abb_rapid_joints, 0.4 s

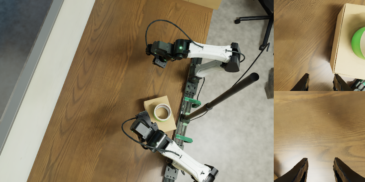R joints 5 64 58 -60 4 10, 253 -239 194, 41 -5 -91, -11 -99 0, 31. L joints -21 68 71 -75 11 30, 211 137 229, 22 -27 -94, -80 -60 -1, 31. Camera 231 225 1322, 6 -23 -97, -96 -27 0
T_ROB_R: MoveAbsJ [5.0,63.9,58.4,-60.3,4.4,10.3], vmax, fine, tool0;
T_ROB_R: g_MoveTo 31.3;
T_ROB_L: MoveAbsJ [-21.0,68.0,70.8,-74.6,10.9,30.4], vmax, fine, tool0;
T_ROB_L: g_MoveTo 31.1;

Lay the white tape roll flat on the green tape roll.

T_ROB_R: g_MoveTo 32.5;
T_ROB_L: MoveAbsJ [-16.5,66.6,70.4,-75.8,13.1,33.7], vmax, fine, tool0;
T_ROB_L: g_MoveTo 32.2;
